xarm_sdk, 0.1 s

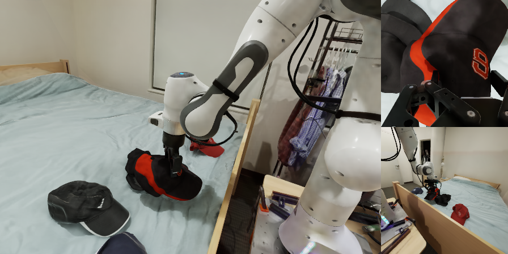R 472 10 147, 8 -5 -100, -71 70 -9, 82. Camera 200 516 589, 35 -84 -43, -90 -43 10
arm.set_servo_cartesian([472.0, 9.7, 147.0, -174.7, 0.8, -134.3])
arm.set_gripper_position(795)

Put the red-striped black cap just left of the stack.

arm.set_servo_cartesian([439.6, 47.9, 143.4, -178.3, 0.2, -141.4])
arm.set_gripper_position(411)
